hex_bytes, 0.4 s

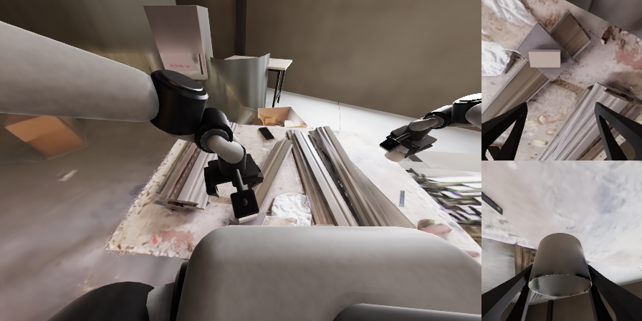R 676 378 428, 33 94 9, -26 0 97, 61. L -17 310 195, 0 100 0, -96 0 -27, 81. Base. Camera 510, 0 72 70, 100 0 0

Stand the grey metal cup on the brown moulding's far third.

A91C5B6D37347AB7AD6348008008008008008001688008007F6
